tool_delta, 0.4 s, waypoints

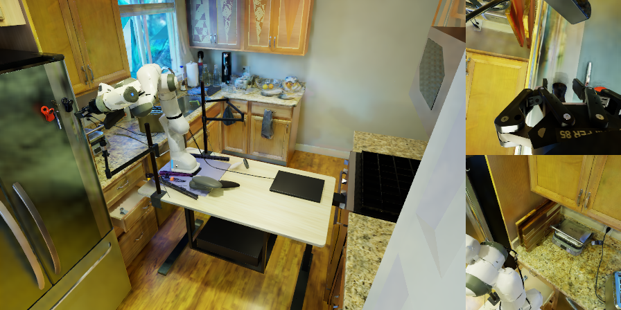R -724 489 1251, -88 35 33, -29 15 -95, 46. Camera 1090, 0 50 86, 100 0 0

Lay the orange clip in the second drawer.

R463593482496477514501
